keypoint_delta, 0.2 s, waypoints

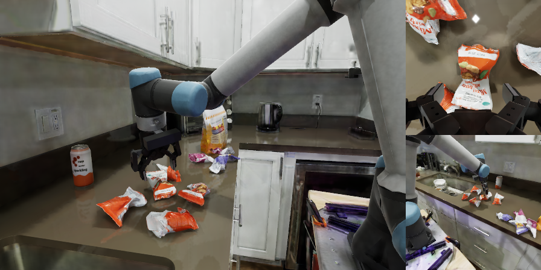R -130 252 618, 4 97 26, -83 18 -53, 85. Camera 321, 0 21 98, 100 -1 0

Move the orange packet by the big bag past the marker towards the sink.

R498476495503499504496500499
